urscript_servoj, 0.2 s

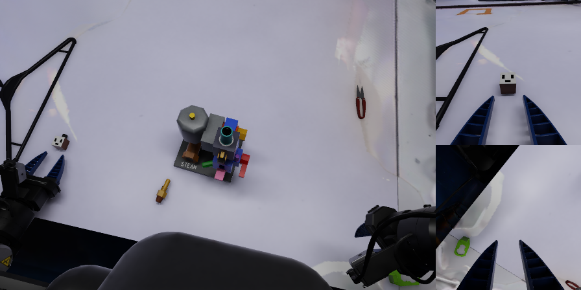R joints -98 -113 91 -138 75 -70 1, 231 -302 144, -1 10 -100, 73 68 6, 32. L joints 3 94 -74 -108 -81 65 -72, 284 470 22, 94 1 -34, 2 -100 0, 44. Camera 127 -17 776, 36 8 -93, 22 -98 0
servoj([-1.7159, -1.9784, 1.5967, -2.4037, 1.3130, -1.2279, 0.0162]) # right
rq_move(174) # right
servoj([0.0459, 1.6478, -1.2946, -1.8824, -1.4134, 1.1431, -1.2592]) # left
rq_move(145) # left

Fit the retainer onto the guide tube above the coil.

servoj([-1.6608, -2.0423, 1.6622, -2.3435, 1.3238, -1.1855, -0.0561]) # right
rq_move(175) # right
